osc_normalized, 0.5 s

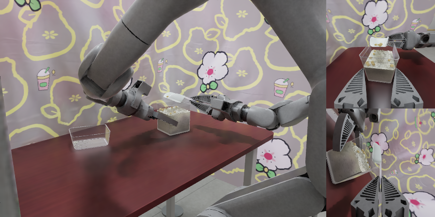R 439 -306 116, 100 2 4, -3 -41 91, 6. L 472 -171 53, -8 -86 -50, -100 9 0, 106. Camera -353 692 438, 67 -69 -27, -72 -70 0

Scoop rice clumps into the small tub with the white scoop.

[0.005, 0.003, -0.011, 0.065, -0.014, 0.003, 1.00, 0.000, 0.000, 0.000, 0.000, 0.000, 0.000, -0.09]
